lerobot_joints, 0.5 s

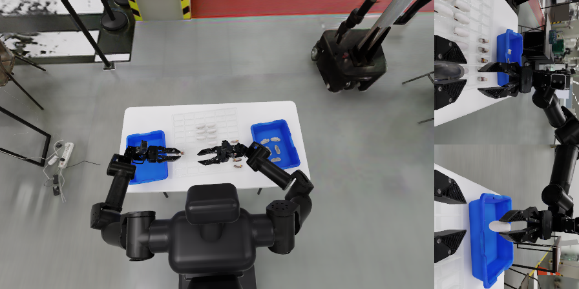R joints -34 -37 58 -89 -30 -2 48, 385 58 175, -3 95 -32, 100 3 1, 37. L joints -12 44 -17 -84 27 -4 -79, 401 174 202, 3 -95 -31, -100 -4 2, 22. Camera 6 -22 1328, 37 -2 -93, -5 -100 0
{"right_j1.pos": -33.7, "right_j2.pos": -37.1, "right_j3.pos": 57.8, "right_j4.pos": -88.8, "right_j5.pos": -29.7, "right_j6.pos": -1.9, "right_j7.pos": 47.8, "right_grip.pos": 35, "left_j1.pos": -12.4, "left_j2.pos": 44.4, "left_j3.pos": -16.7, "left_j4.pos": -83.8, "left_j5.pos": 26.6, "left_j6.pos": -4.5, "left_j7.pos": -79.4, "left_grip.pos": 21}

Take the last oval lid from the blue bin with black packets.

{"right_j1.pos": -30.1, "right_j2.pos": -28.9, "right_j3.pos": 56.0, "right_j4.pos": -74.3, "right_j5.pos": -32.3, "right_j6.pos": -17.3, "right_j7.pos": 52.8, "right_grip.pos": 36, "left_j1.pos": -11.2, "left_j2.pos": 36.8, "left_j3.pos": -17.1, "left_j4.pos": -78.2, "left_j5.pos": 30.3, "left_j6.pos": -11.8, "left_j7.pos": -82.4, "left_grip.pos": 11}
